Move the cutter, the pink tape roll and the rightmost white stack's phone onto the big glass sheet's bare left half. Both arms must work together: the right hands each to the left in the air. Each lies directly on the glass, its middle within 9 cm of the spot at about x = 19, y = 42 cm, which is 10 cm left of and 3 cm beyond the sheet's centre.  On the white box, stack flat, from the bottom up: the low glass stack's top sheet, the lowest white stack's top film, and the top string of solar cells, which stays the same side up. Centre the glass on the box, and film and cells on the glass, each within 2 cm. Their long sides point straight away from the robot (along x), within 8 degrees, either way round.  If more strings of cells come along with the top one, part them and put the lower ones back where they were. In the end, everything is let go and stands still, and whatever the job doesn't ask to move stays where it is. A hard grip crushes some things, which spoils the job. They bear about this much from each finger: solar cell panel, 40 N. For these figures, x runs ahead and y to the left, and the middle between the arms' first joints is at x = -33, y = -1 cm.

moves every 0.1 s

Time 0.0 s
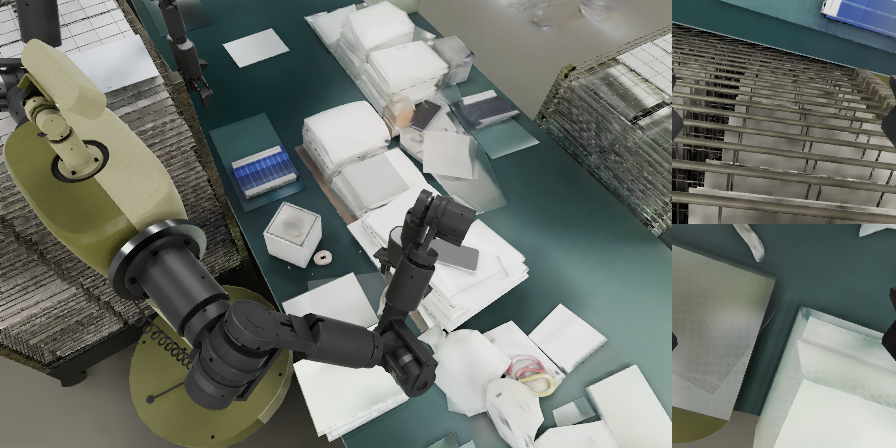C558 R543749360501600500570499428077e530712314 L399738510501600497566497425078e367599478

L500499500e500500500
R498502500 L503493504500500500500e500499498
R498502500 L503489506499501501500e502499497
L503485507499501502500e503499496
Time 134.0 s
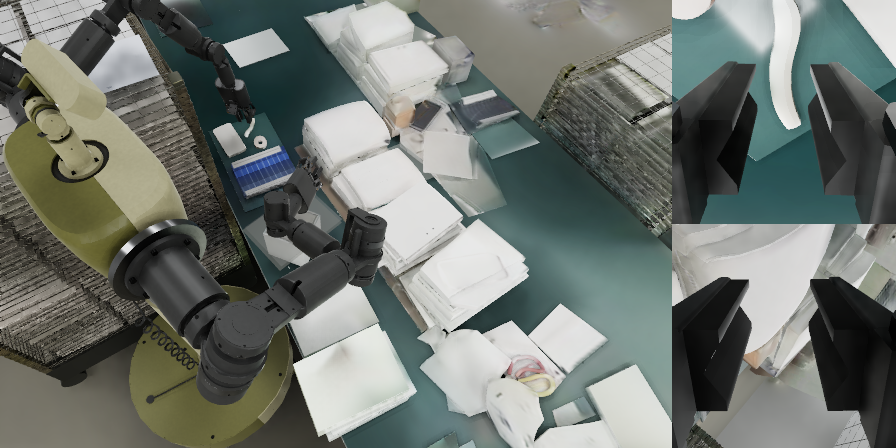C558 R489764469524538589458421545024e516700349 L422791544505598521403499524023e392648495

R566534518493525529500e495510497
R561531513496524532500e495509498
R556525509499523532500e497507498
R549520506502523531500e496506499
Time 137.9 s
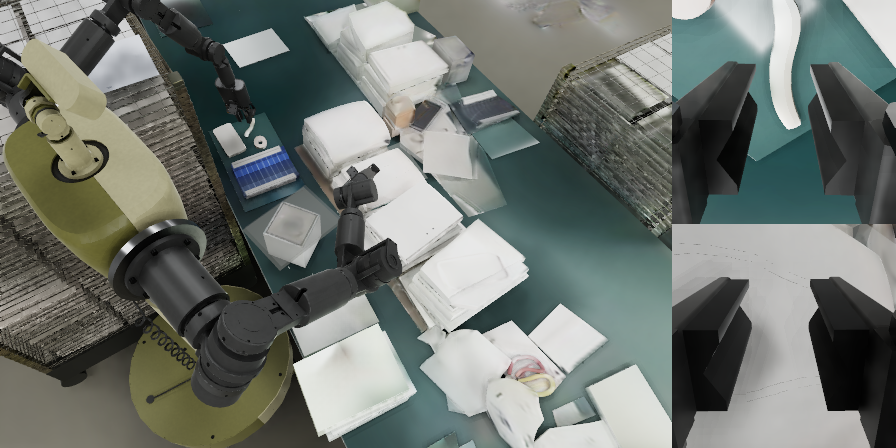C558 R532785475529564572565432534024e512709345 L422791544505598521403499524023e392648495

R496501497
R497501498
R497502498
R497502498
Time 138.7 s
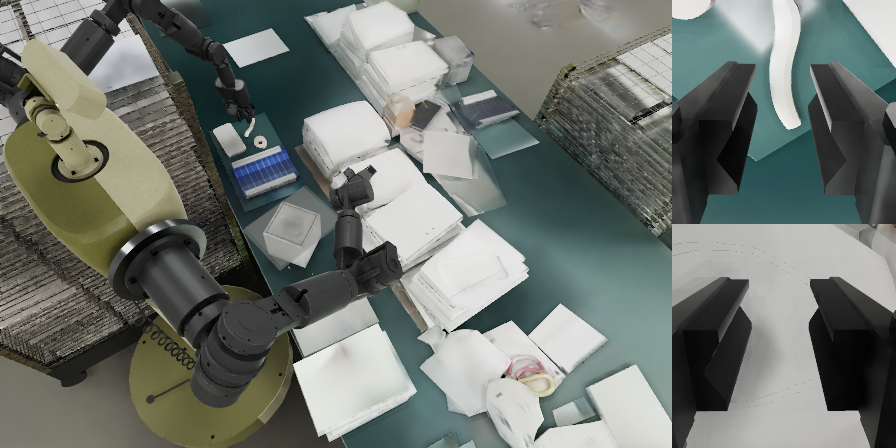C558 R530785474529564572565432534024e512710344 L422791544505598521403499524023e392648495

R498501498
R498501498
R498501498
R498502498
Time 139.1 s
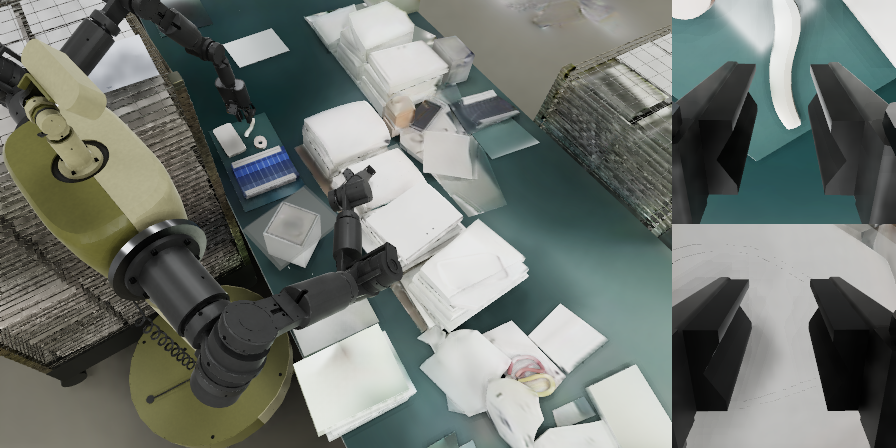C558 R529785473529564572565432534024e512711343 L422791544505598521403499524023e392648495

R498502499
R498501499
R498501498
R499501498
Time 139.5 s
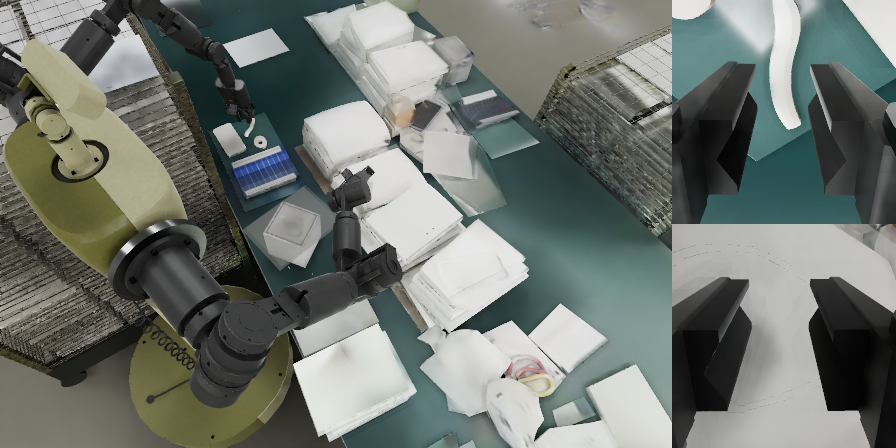C558 R529785473529563572565432534024e512711343 L422791544505598521403499524023e392648495

hold
hold
hold
R501501497
R502501495
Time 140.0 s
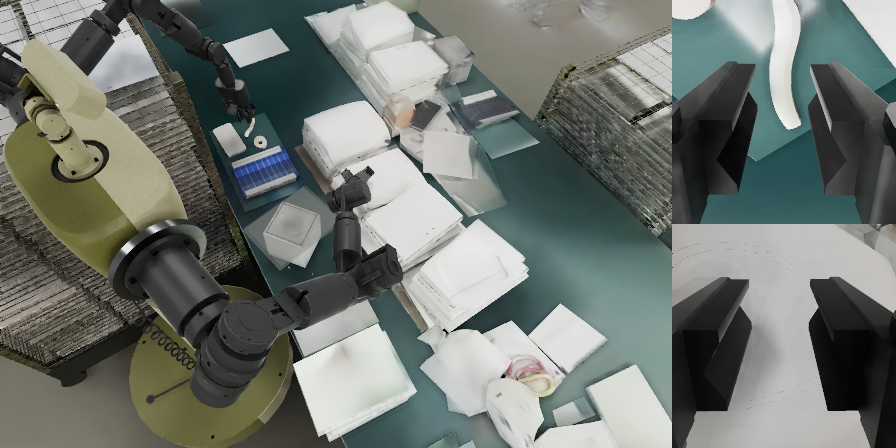C558 R528785472529563572565432534024e513711342 L422791544505598521403499524023e392648495

R502479495
R501458496
R502451486
R502453476
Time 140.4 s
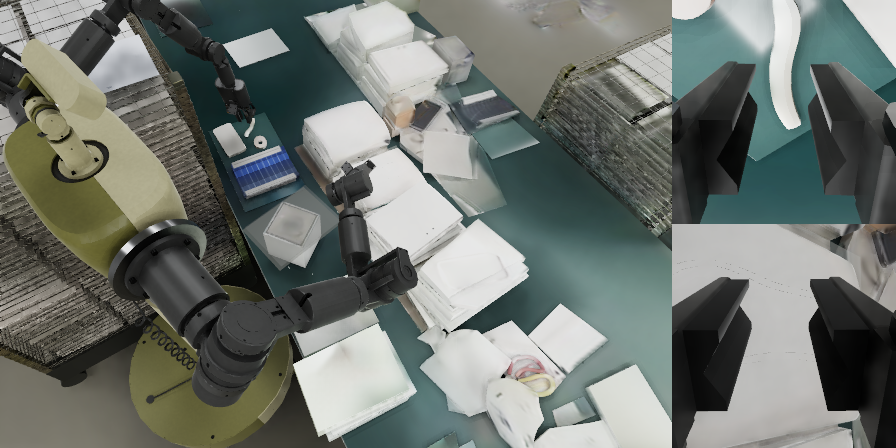C558 R528770467528564571566433534024e521707337 L422791544505598521403499524023e392648495

R505457469
R510461463
R509476472
R508491485
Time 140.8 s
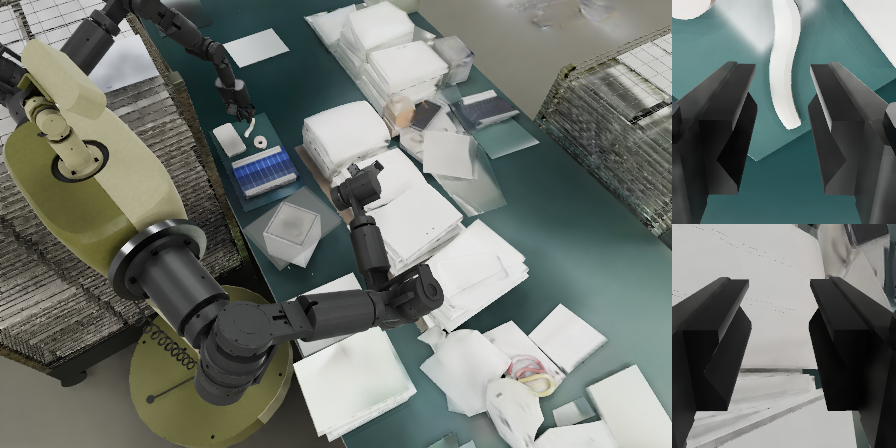C558 R532757454529564571565433534024e531701326 L422791544505598521403499524023e392648495

R507495488
R506494488
R506494488
R506494489
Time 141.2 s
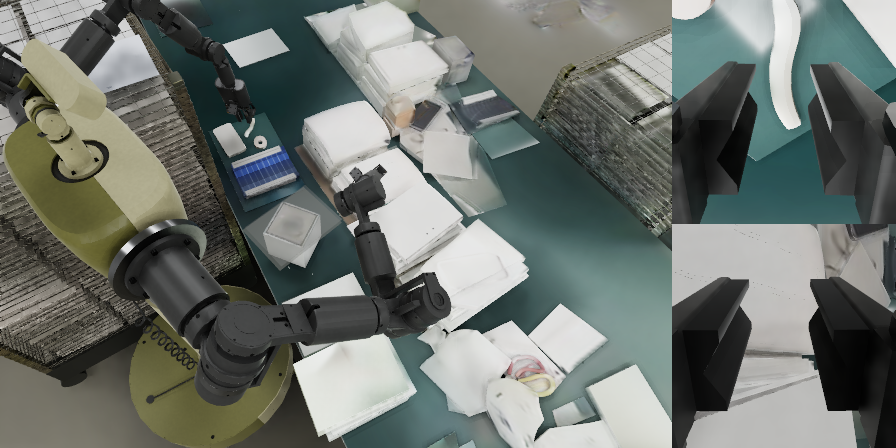C558 R534755449529564571566433534024e534700322 L422791544505598521403499524023e392648495

R506494489
R505495489
R506495489
R507495489
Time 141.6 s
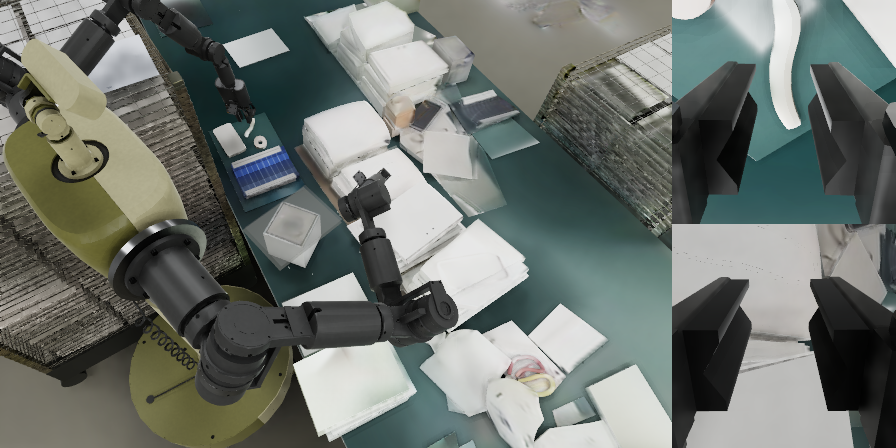C558 R536753445529564571566433534024e536698317 L422791544505598521403499524023e392648495

R507495489
R506495488
R506495488
R507496488
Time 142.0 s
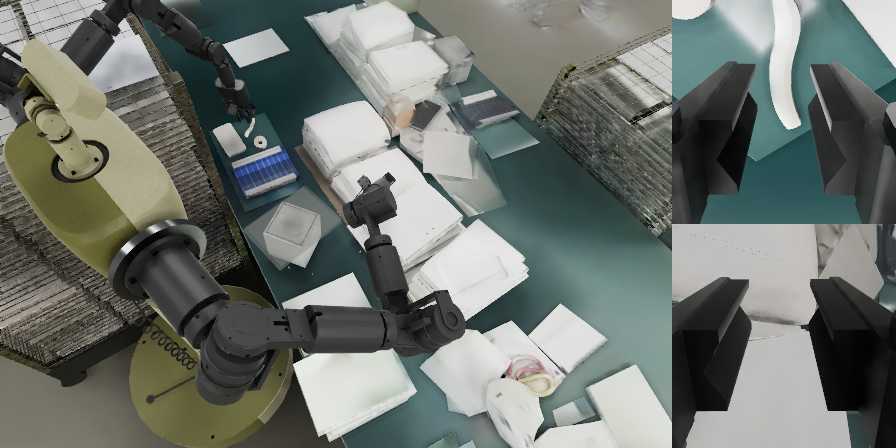C558 R539752439529564571566433534024e538696312 L422791544505598521403499524023e392648495

R507495488
R506495489
R504497494
R504497494
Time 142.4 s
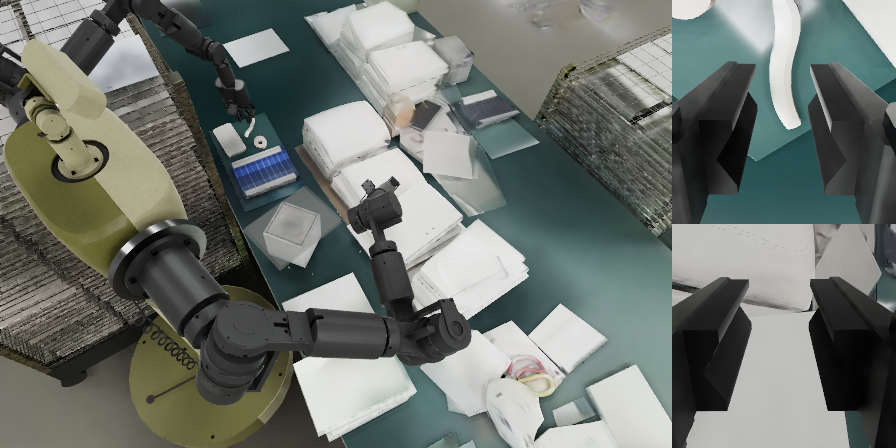C558 R541750435529565571566433534024e540694307 L422791544505598521403499524023e392648495

R504496493
R505496492
R504497493
R504497493
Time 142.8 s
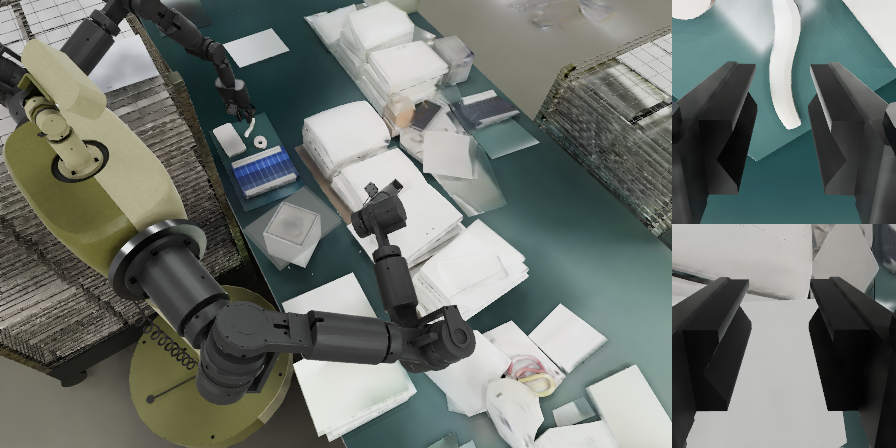C558 R543749432529565571566433534024e541693304 L422791544505598521403499524023e392648495

R503497494
R503497495e504491495
R503497496e504490496
R503497496
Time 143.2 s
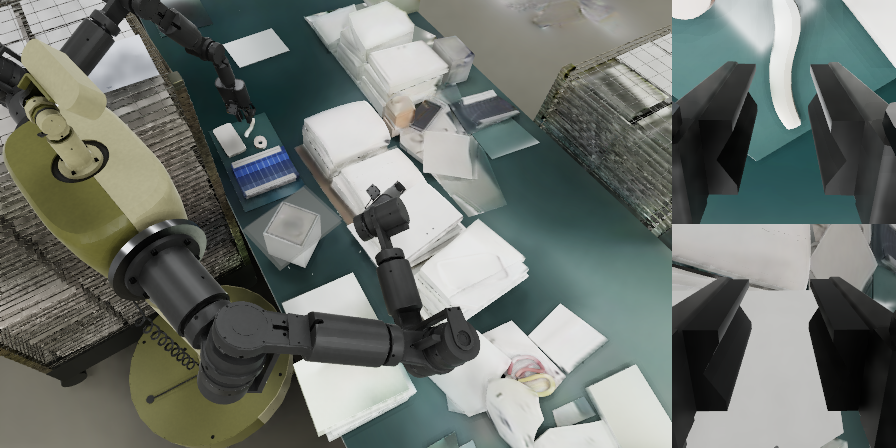C558 R544748430529564571566433534024e542690302 L422791544505598521403499524023e392648495

R503498496
R502498497
R502497497
R501498498
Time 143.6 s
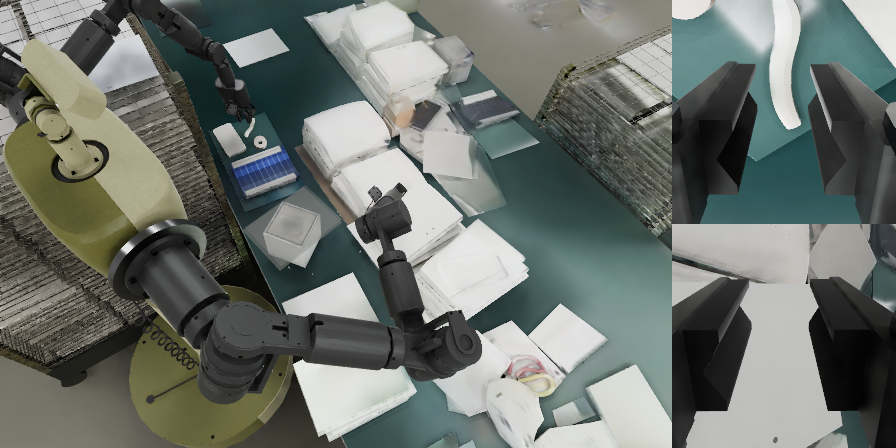C558 R545748428529565571566433534024e542689300 L422791544505598521403499524023e392648495

R501498498
R501498498
R502499498
R501499498e502492499
